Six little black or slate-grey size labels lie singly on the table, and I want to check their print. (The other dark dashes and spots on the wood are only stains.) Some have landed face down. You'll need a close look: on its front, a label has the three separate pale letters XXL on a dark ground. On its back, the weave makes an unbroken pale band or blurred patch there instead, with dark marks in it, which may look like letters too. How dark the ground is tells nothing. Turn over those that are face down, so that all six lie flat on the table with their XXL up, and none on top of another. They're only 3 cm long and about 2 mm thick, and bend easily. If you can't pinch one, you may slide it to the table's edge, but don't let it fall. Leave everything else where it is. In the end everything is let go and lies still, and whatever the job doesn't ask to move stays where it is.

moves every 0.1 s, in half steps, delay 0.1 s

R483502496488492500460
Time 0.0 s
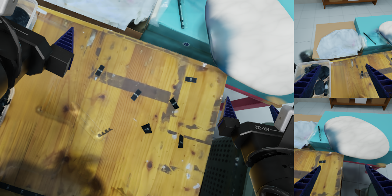C577 R586646268510558581599502486104e564611152 L482619298534560572591499458104e441613199

R466502491475484498460
R452500493473480498460e564492539
R446508492472478500466e571488542
R439518487471478498478
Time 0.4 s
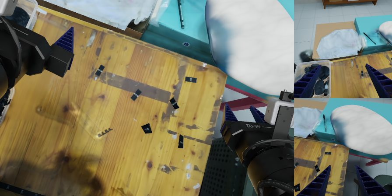C577 R577648265500574568600500499044e571610158 L482619298534560572591499458104e441613199

R435522487471480498492
R458516492484488498500e525492533
R459514494486488498500e527490530
R447526484477484497500
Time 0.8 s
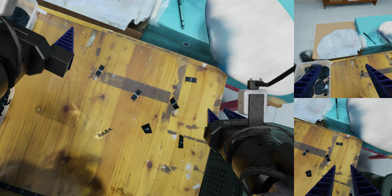C577 R567652263495583555600500509036e576609166 L482619298534560572591499458104e441613199

R452520491482488499500
R456522490481488497500
R445530486477484495500e510488551
R452522489483488496500e516486542
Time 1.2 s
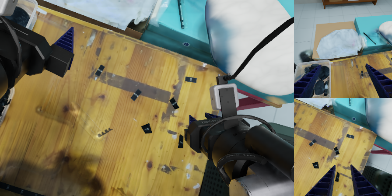C577 R555657260491591541598501520036e576608174 L482619298534560572591499458104e441613199

R460526488481486493500
R449532485477484493500
R456524490483488496500
R468522491483488494500e509480545
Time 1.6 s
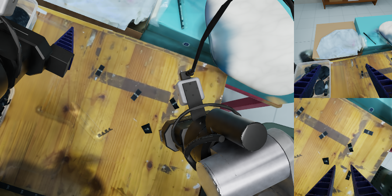C577 R546662258491596528596500528036e575605184 L482619298534560572591499458104e441613199

R468524491483488494500e512474553
R475520496487488492500
R481516495489492496500
R483514494489492496500
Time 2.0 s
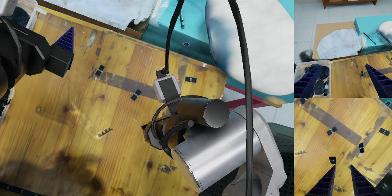C577 R541666256493598518593500536036e575602192 L482619298534560572591499458104e441613199

R487514494489492496500e508476537
R487510496491494495500e514472538
R498510500493494493500
R492510499493494497500
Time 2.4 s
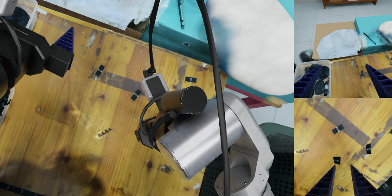C577 R538669255495599511592500540036e575599198 L482619298534560572591499458104e441613199

R490510498493496497500
R490508498493496497500e502478528
R493506497496496499500e512476527
R507502503
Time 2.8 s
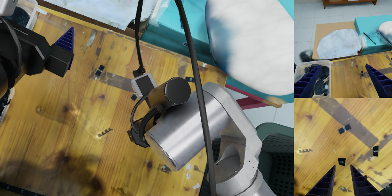C577 R536670255496600507590501543036e574596202 L482619298534560572591499458104e441613199

R504502501
hold
hold
hold
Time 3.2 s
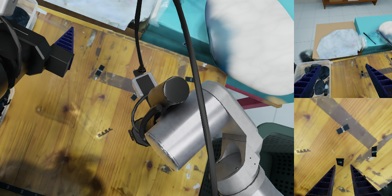C577 R536670255496600506590500543036e575595203 L482619298534560572591499458104e441613199

hold
R498504500
R496510501
R494510501
R494510501e502488514
R494510503e504486516
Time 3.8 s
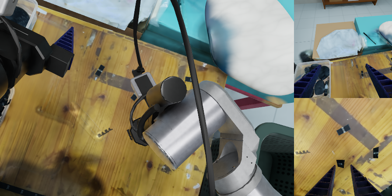C577 R535672255496600506591501542036e574595203 L482619298534560572591499458104e441613199

R501508504
R496510501
R492512501
R494508501
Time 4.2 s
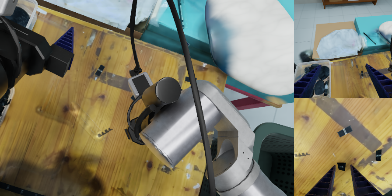C577 R534674256496600506591501542036e574594205 L482619298534560572591499458104e441613199

R500506500e503492510
R500508498e505490507
R506508497
R501508496
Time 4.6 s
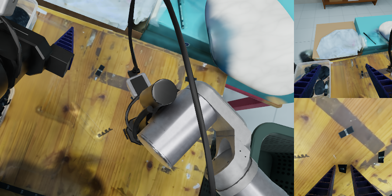C577 R534676255497600506590500543036e575593205 L482619298534560572591499458104e441613199

R501508496
R501510494
R500500500
hold
R500498498
R500500498
hold
R500502500
R500502500500500500481
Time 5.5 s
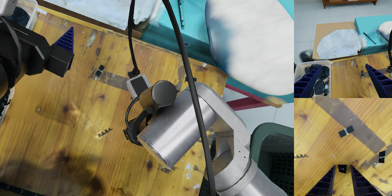C577 R534676255497600506590500543036e575593205 L482619298534560572591499458104e441613199

R500502500500500500481
R498502498500500500490
hold
hold
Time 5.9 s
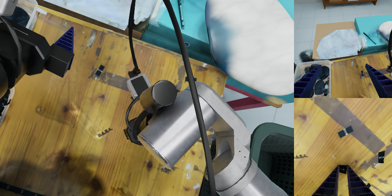C577 R535676255497600507590500543020e576593204 L482619298534560572591499458104e441613199

hold
R498494500513502506500
R498486500528504514500
R500484500535504517500
R494484501535504517500
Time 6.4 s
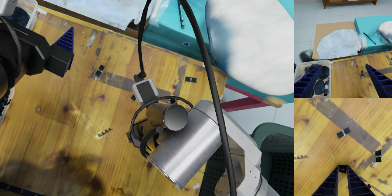C577 R535674256490597524592500540020e583596196 L482619298534560572591499458104e441613199

R492488503535506515500
R492490503537506515500
R494492501535506515500
R496494499535506515500
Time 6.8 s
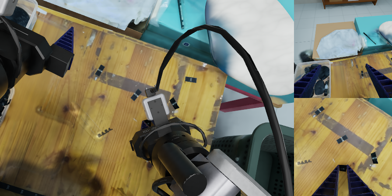C577 R534672258482585549594499535020e590600180 L482619298534560572591499458104e441613199

R496496501535506515500
R496500499534504513500
R498500502534506513500
R502502500534508513500
